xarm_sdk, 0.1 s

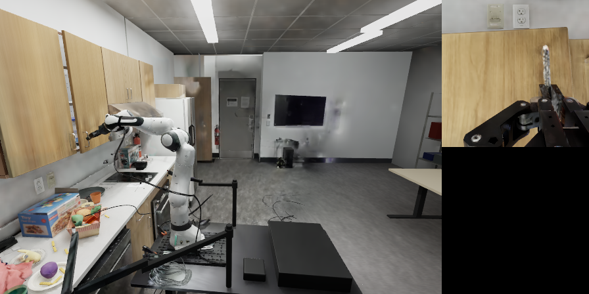R 661 -167 596, 87 9 -48, -9 100 1, 8. Camera -377 1211 887, 9 -97 -23, -100 -10 0
arm.set_servo_cartesian([660.8, -166.7, 595.6, 178.8, 61.5, -175.6])
arm.set_gripper_position(82)

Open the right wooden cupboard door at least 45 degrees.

arm.set_servo_cartesian([606.0, -185.5, 595.7, 179.7, 62.0, -172.0])
arm.set_gripper_position(0)
